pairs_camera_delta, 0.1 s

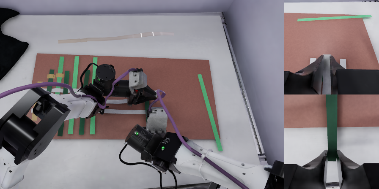R 26 181 811, -9 -3 100, 100 2 9, 15. L 38 2 846, 98 6 20, 3 91 -42, 14. Camera 847, 11 -39 -91

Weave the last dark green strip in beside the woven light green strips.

R: position x=-5 y=-2 z=-1 rotation rx=+1.2 ry=+0.0 rz=+1.6 grip=-15 | L: position x=+7 y=+7 z=+16 rotation rx=+0.3 ry=-7.9 rz=+3.5 grip=-14
